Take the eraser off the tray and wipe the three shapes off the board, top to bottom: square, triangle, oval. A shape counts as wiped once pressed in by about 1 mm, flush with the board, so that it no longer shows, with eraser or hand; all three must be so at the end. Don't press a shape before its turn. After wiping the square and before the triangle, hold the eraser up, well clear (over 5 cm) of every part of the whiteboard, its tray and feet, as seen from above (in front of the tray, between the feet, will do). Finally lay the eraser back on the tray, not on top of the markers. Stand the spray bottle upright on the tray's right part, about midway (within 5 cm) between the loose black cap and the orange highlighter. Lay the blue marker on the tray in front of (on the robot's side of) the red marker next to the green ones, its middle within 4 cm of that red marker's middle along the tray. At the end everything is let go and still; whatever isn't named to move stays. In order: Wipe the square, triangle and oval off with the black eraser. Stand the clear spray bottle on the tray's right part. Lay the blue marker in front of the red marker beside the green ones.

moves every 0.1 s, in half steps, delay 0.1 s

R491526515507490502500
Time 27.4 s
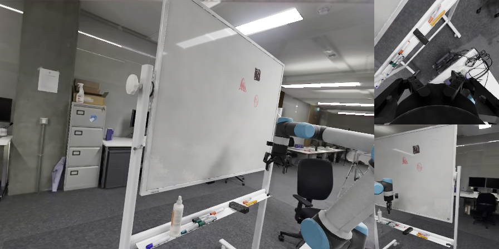C503 R633564500499600499600501495085

R483554529516480504500
R468594552525464510500
R458628567534452512500
R449654580541442516500
R443672588548436516500
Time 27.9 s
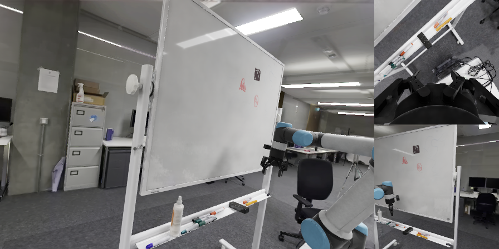C503 R630573506495600509600504508085

R439682591550432518500
R438688593552430517500
R439686591552430517500
R441684588550430518500
R446664578545438515500
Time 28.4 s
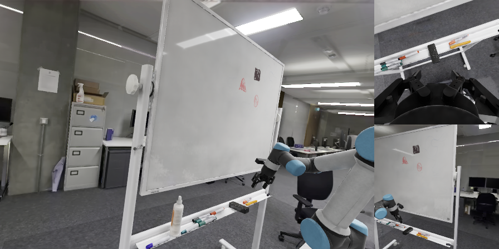C503 R620599522479593530590506543085

R454646568541444514500
R468604544529460509500
R480570526518474506500
R490540511509486504500
R497522503504494501500
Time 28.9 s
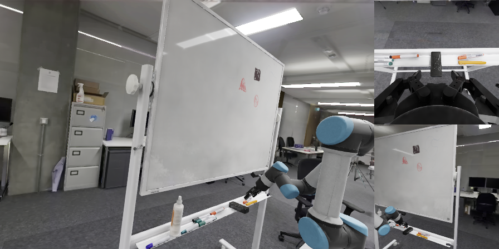C503 R614618531464584540575501566085

R499512498
R501508498
R501506496
R501504498
hold
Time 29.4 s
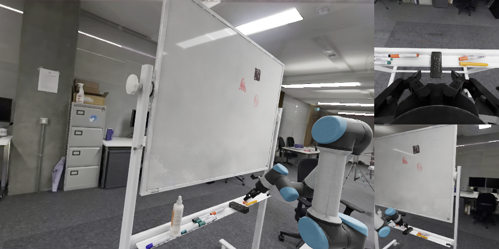C503 R614620532463584541574500567085

hold
hold
hold
R490520511500500500487
R483542521500500500487
R470570537500502500487
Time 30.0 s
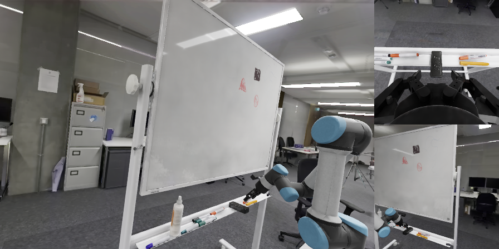C503 R613621532463584540574500567085

R460590546
R458590546
R462586543
R468570535
R474556528
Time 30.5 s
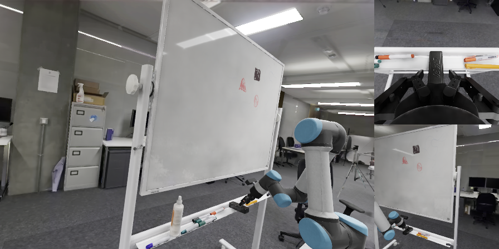C503 R609633537464584540575500566072

R480536520
R487522512
R491510506
R495504503
R495500503500500500460
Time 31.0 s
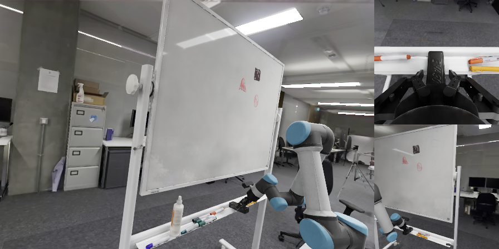C503 R607639540464584540575500566072

R497500503500500500460
R497500503500500500460
hold
R499482498500498500460
R501464498500498500460
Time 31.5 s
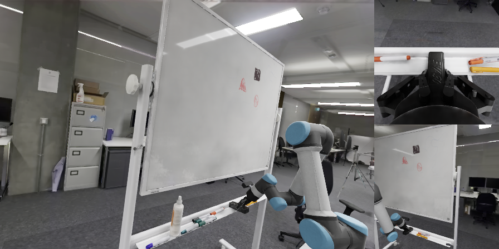C503 R606639541464584540575500566044

R503440495500500500460
R503422495500500500460
R503432497502500499460
R504450499
R504468499
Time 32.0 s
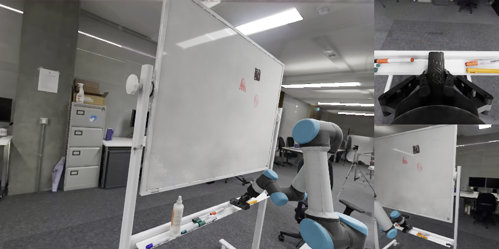C503 R606632540464584540575500566042

R502482499
R502490499
R502492499
R502496499
hold
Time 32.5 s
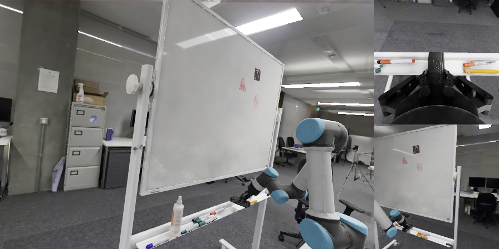C503 R606629540464584541575500567042

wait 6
R508466498503500505490
R517430493508500508490
R530378490514500515490
R541336485520500520490
R546302486525500524490
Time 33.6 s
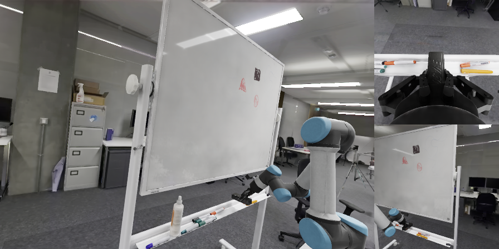C503 R608621539462582543575500566042

R546282488530500527490
R541270497535500532490
R533264506540500535490
R526260514543500538490
R520258522546500542490
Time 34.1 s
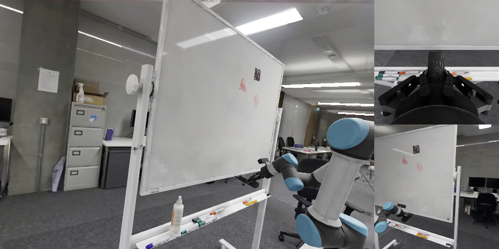C503 R615589539451567555575501566042

R517254526548500541490
R516252529551500542490
R516250529551500542490
R516250529551500542490
R515250527551500542490
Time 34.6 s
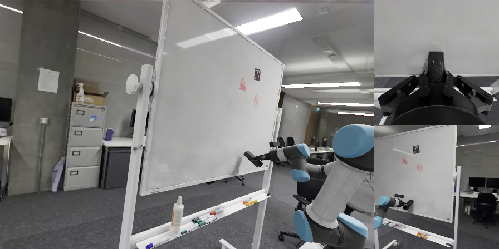C503 R618553543439539569575501566042

R515250527551500542490
R515250527551498542490
R514252529549498543490
R515254533548498541490
R514256536546498540490
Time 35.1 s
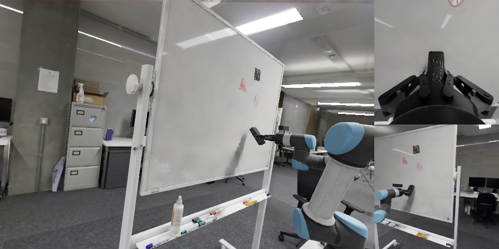C503 R620516548434506575575500566042

R513258540543498538490
R513258542543498538490
R512258544541500539490
R512258544541500539490
R511258543541500537490
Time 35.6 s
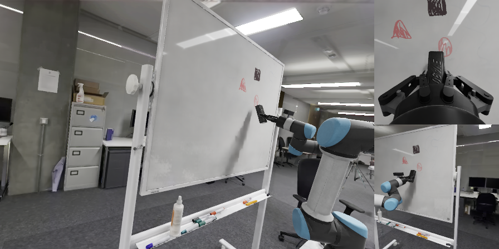C503 R622479555436475573575500566042

R511256543543498536490
R509258543541498537490
R507260544540498535490
R496276547535498530490
R485290552529498525490
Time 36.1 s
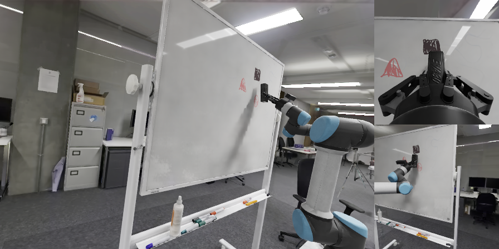C503 R624443562443449565575500566042

R470326551519498518490
R456358553511498511490
R449402542506500507490
R443436534
R440464514
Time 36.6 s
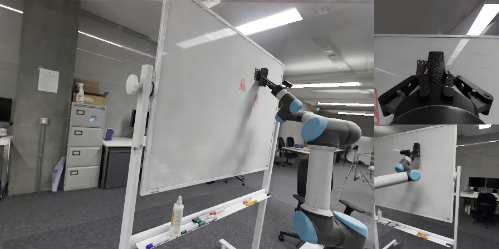C503 R620418569448438559575500566042

R437480496
R436490476
R434496462
R437500457
R441500456
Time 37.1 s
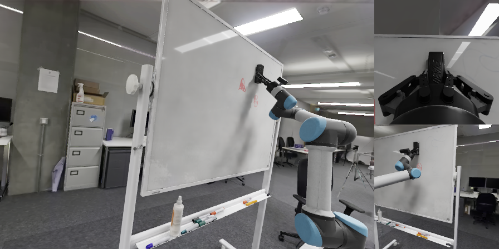C503 R612414568449437558576500565042

R456502466
R469502477
R480502487
R486502495
R491502498
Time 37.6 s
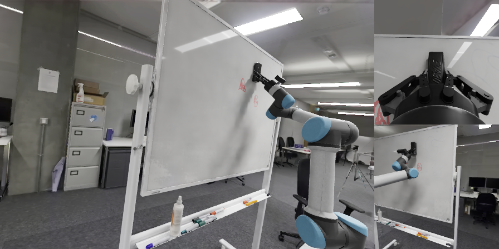C503 R607414563449437558576500565042

R492502500
R494502500
R494502500
R510506477
R526510452
R555526411
R579538378501498502490
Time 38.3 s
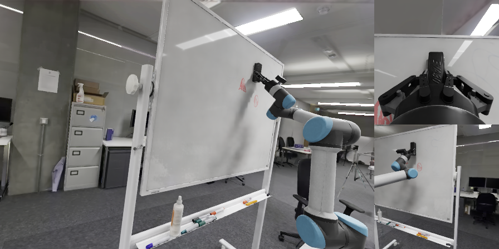C503 R608415561449437559575500566042

R602554347
R614568329
R611570332
R601570343502500501490
R571552386
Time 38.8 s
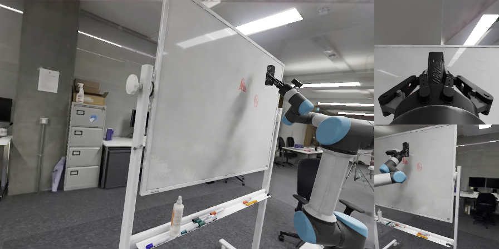C503 R624424537449436558575500566042

R544536424
R522520457
R511510478
R503504489
R500500494
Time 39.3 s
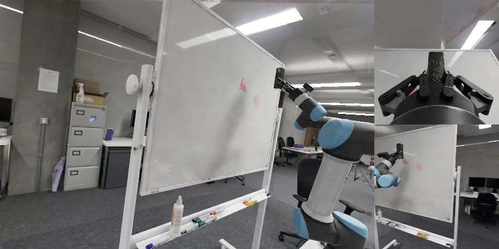C503 R630428528450436558575500566042

hold
hold
hold
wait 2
R467508500
R434518499
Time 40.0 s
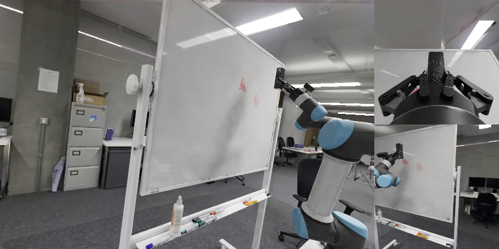C503 R630428528450436558575500566042

R384532498
R342546498498500499490
R311556498
R292564497
R289562507
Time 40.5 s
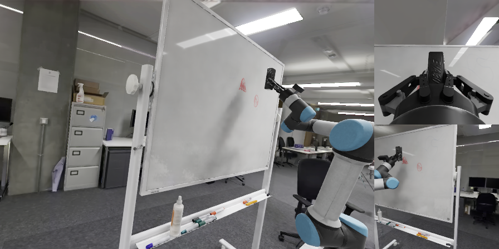C503 R613432527449435557575500566042

R291558516495500497490
R321544533
R349534548
R395522555
R433514559
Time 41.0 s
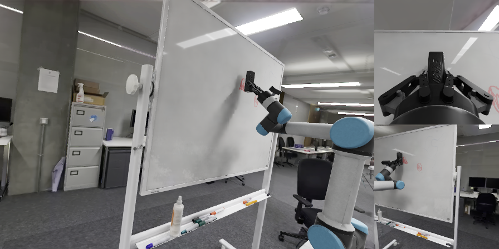C503 R585439530449437558575500566042

R473508561
R504504561
R529502561
R545502560
R550504557
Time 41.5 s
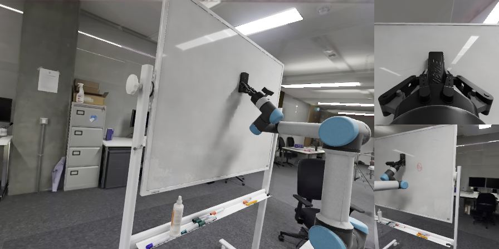C503 R581440538449437558575500566042

R549506553
R536506542
R525506531
R514506521
R508506514
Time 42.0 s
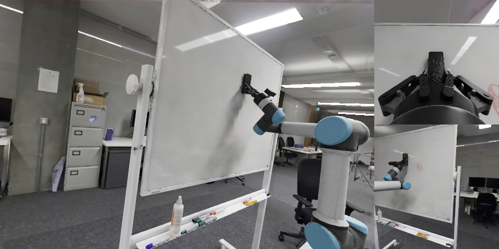C503 R587440544449437558575500566042

R503506512
R503506510
R501506510
R500506508
R518508506
R534510503
R561528513
R585544523
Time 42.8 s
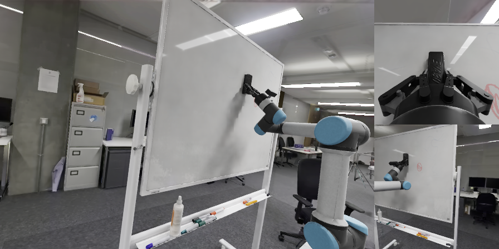C503 R589440545449437558575500566042

R603570545
R617592566
R620598584
R619598597
R600580602
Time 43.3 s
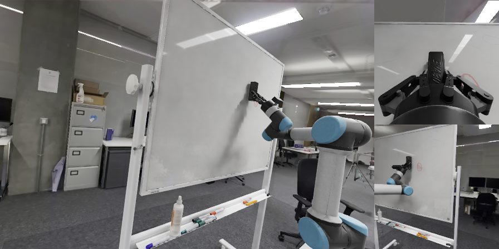C503 R604450552449437558575500566042

R581562603
R557542590
R540526580
R537514569
R537508563
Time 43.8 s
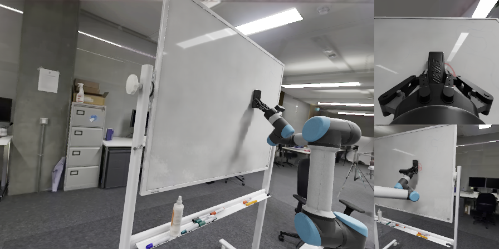C503 R615459566449437559575500566042

R539504554
R541504547
R533504537
R524506527
R513506519
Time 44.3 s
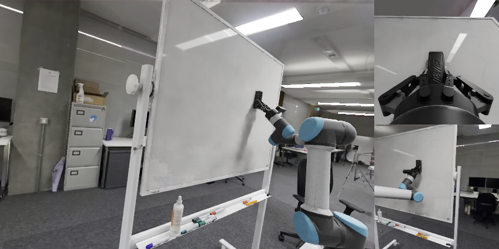C503 R620459573449437558575500566042

R508506514
R505506511
R503506510
R503506510
R502506508
R515514494
R525520479
R537552459497500497490
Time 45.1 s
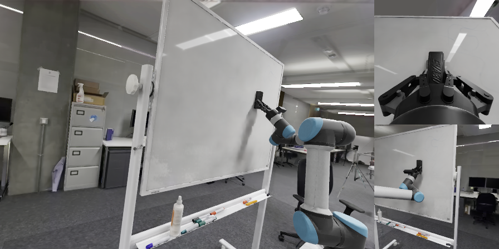C503 R621459574449437558575500566042

R544580439494500493490
R534618427481500484490
R523646422471500475490
R504668420456500460490
R489678420445500450490
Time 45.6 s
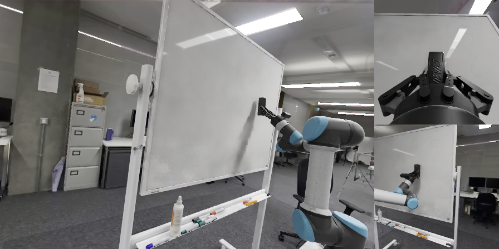C503 R626472565445444562575500566042

R479686421438500444490
R475692422433500441490
R472700427435498443490
R474708432436498447490
R476720440441498449490
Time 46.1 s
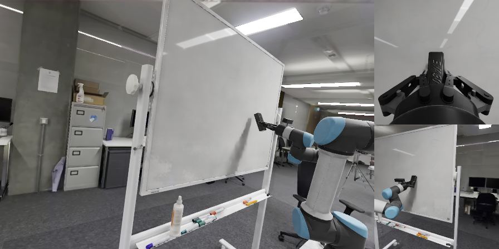C503 R623499554435484574575500566042

R478728448446498452490
R479734454449498456490
R480738458451498457490
R481740460451498457490
R481740461451498457490
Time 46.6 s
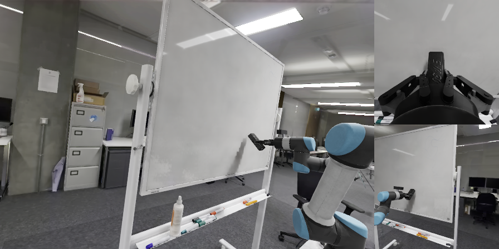C503 R620532547435521573575500566042

R481740461451498457490
R483738459451500457490
R483738459451500457490
R483738461451500457490
R478738464454498458490
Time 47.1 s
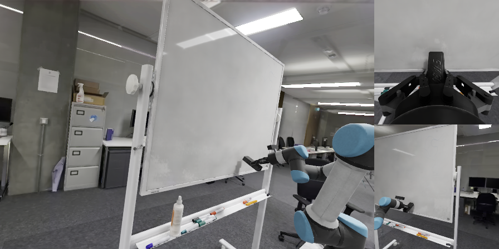C503 R617567542443552564575501566042

R475738467456498458490
R468736473459498461490
R462734481462500465490
R460724488467500469490
R457712495472500474490
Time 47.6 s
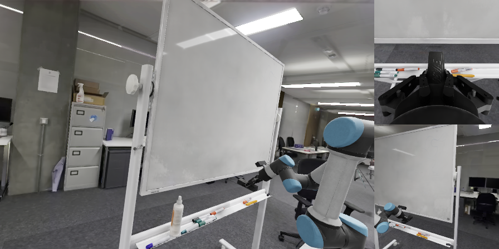C503 R613602538456575549575500566042

R464686503480500480490
R468662511486500487490
R476630512492500492490
R482604511495500495490
R488576509
